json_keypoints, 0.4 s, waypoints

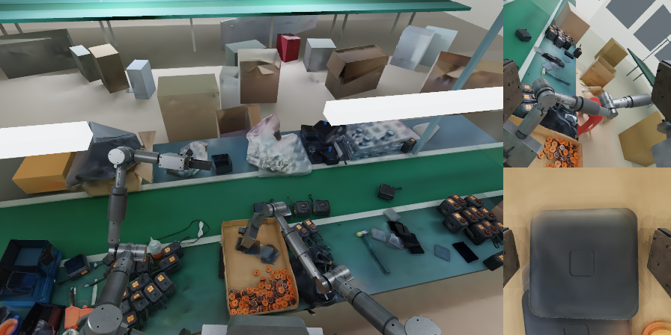R 533 72 38, -2 37 -93, 97 -21 -11, 78. L 561 205 558, 0 -99 -15, -77 -10 64, 78. Camera -120 46 1252, 70 -1 -71, 2 -100 3
{"right": {"points": [535.5, 27.3, 149.3, 485.2, 82.3, 43.3, 580.5, 62.0, 32.8]}, "left": {"points": [560.5, 323.8, 576.3, 523.6, 200.2, 588.9, 598.6, 210.3, 526.6]}}

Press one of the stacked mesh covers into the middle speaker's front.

{"right": {"points": [529.2, 27.2, 144.2, 479.5, 82.4, 38.2, 574.1, 61.8, 27.8]}, "left": {"points": [560.6, 323.8, 576.0, 523.8, 200.2, 588.6, 598.6, 210.3, 526.5]}}
